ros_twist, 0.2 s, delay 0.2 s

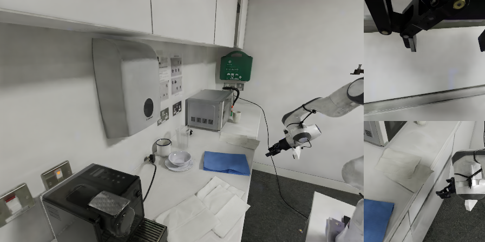R 464 -424 -66, 69 6 -72, 8 -100 0, 87. Camera 226 789 591, 60 -71 -36, -76 -64 -1

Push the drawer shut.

finished: true
